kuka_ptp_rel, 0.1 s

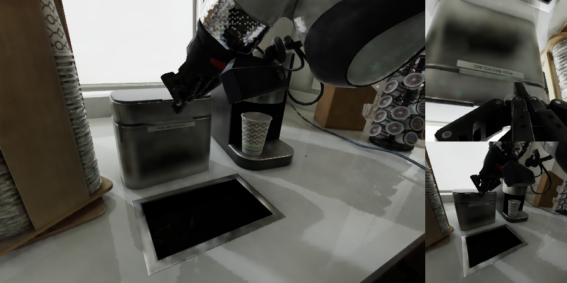R joints 3 8 23 -121 -50 165 56, 627 316 220, 64 14 -75, -21 98 -1, 0. Camera 265 493 323, 74 -54 -40, -57 -82 4

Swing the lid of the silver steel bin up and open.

PTP_REL {A1 0.23, A2 0.01, A3 -0.25, A4 0.01, A5 0.06, A6 0.05, A7 -0.04}
